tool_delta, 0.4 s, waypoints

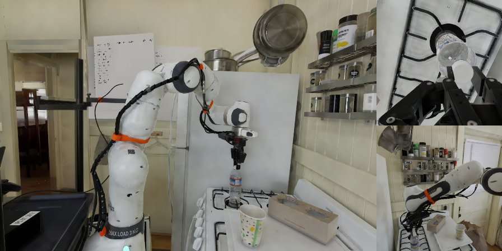R 278 300 988, -1 100 -1, -20 0 98, 28. Camera 488, 0 9 100, 100 -5 0

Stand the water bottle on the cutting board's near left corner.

R502499501499499500472
